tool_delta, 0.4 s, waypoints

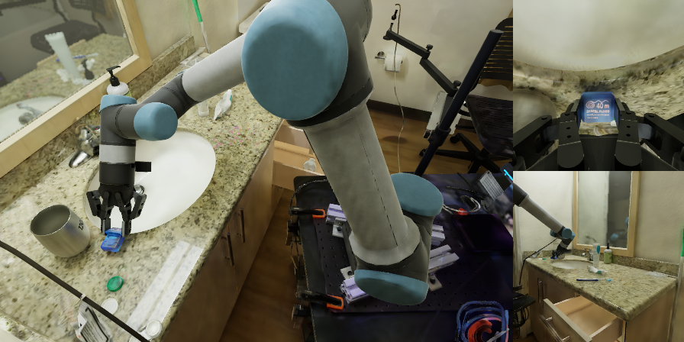R -330 582 350, -6 73 -68, 100 -1 -10, 37. Camera 618, 0 74 67, 100 0 0

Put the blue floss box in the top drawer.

R488499467501500499464
